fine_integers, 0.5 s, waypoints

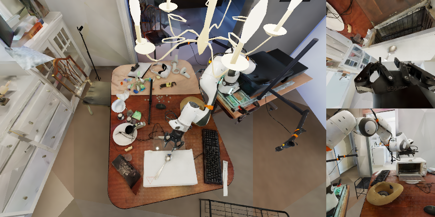R 835 345 280, 62 30 -72, -57 80 -16, 52. Camera 991 578 1195, -24 -49 -84, -90 43 0
83501,34453,28027,-7987,22454,1028,5205

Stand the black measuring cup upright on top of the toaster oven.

83348,26173,25091,-10248,21016,-954,5177
